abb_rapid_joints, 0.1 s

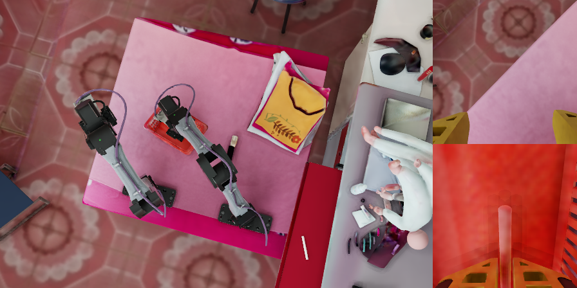R joints 51 123 93 -57 -1 -21, 260 138 28, 2 6 -100, 95 -31 0, 6. L joints 48 69 86 -75 0 0, 179 390 286, 36 40 -85, 75 -66 0, 54. Camera -100 -104 1957, 18 5 -98, 27 -96 0
T_ROB_R: MoveAbsJ [51.1,122.8,92.8,-56.9,-1.2,-21.1], vmax, fine, tool0;
T_ROB_R: g_MoveTo 5.9;
T_ROB_L: MoveAbsJ [48.4,69.0,85.6,-74.5,-0.1,-0.1], vmax, fine, tool0;
T_ROB_L: g_MoveTo 54.3;

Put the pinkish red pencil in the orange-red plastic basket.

T_ROB_R: MoveAbsJ [51.1,122.8,92.8,-56.8,-1.2,-21.0], vmax, fine, tool0;
T_ROB_R: g_MoveTo 1.0;
T_ROB_L: g_MoveTo 54.7;
